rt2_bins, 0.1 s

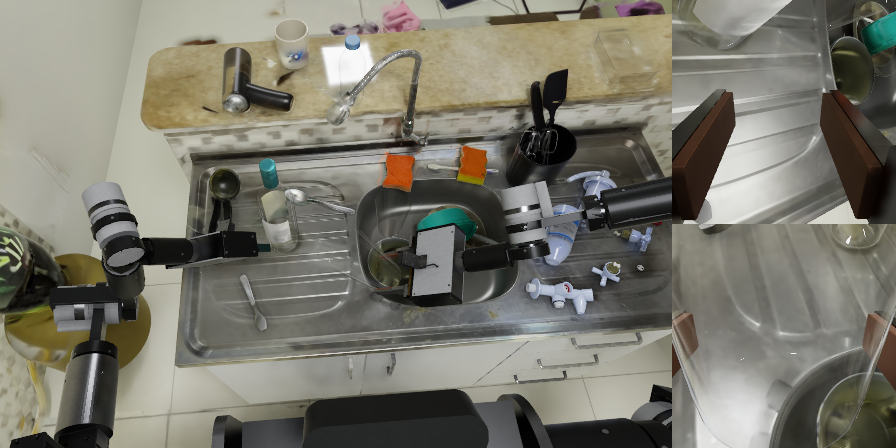R 368 -59 240, 20 75 -63, 97 -24 2, 69. L 422 190 282, 35 -52 -78, -15 -85 50, 36. Camera 5 46 1108, 49 -2 -87, -7 -100 -2

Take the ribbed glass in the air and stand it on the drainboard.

0 128 128 128 128 128 128 157 121 112 140 119 134 121 138
